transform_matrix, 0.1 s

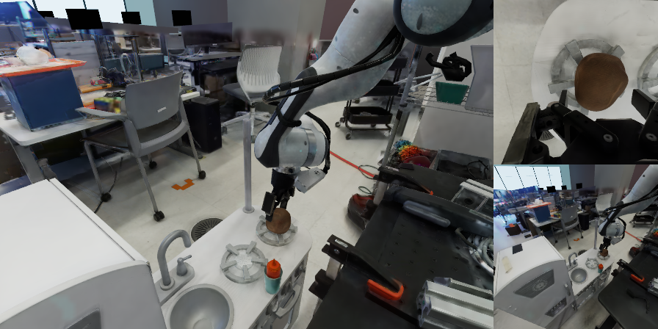R 628 -128 72, 3 15 -99, -8 99 15, 87. Camera 270 427 631, 57 -65 -49, -75 -66 0
matrix: -0.996 -0.080 0.030 0.628 -0.075 0.986 0.148 -0.128 -0.041 0.145 -0.989 0.072; gripper: 0.087

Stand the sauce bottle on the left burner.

matrix: -0.997 -0.077 0.028 0.628 -0.072 0.988 0.139 -0.123 -0.038 0.136 -0.990 0.118; gripper: 0.062
